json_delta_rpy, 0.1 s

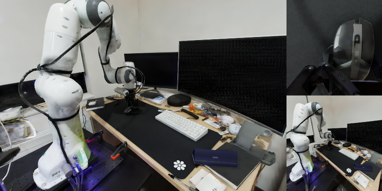R -77 496 42, 0 -1 -100, -97 25 0, 65. Camera 565 -211 502, -56 75 -35, 81 59 -5

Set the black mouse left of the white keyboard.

{"arm": {"position": {"x": 0.1, "y": -0.3, "z": -1.9}, "rotation": {"roll": -0.2, "pitch": 0.1, "yaw": -0.2}, "grip": 0.27}}
